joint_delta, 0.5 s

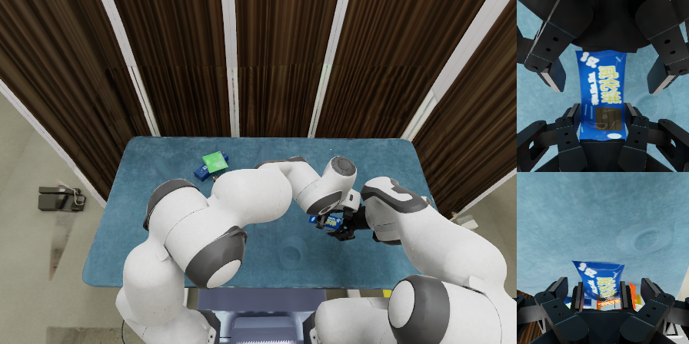R joints 1 -22 -22 -167 50 134 7, 338 -241 160, 21 63 -75, -94 34 2, 85. L joints -37 15 -16 -120 6 134 7, 355 -204 153, 0 0 -100, -95 31 1, 51. Camera -91 20 1133, 55 0 -84, 1 -100 1

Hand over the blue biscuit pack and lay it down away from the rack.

R509526497510515506471466 L500500500500500500500501
